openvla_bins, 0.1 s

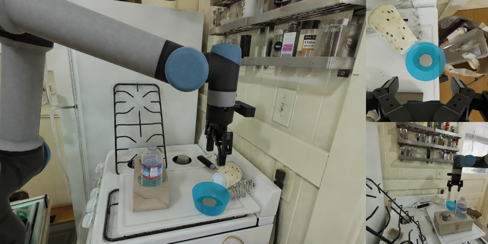R 94 99 577, -5 95 30, 21 31 -93, 85. Camera 513, 5 -95 -31

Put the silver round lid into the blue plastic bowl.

128 128 128 128 128 128 255
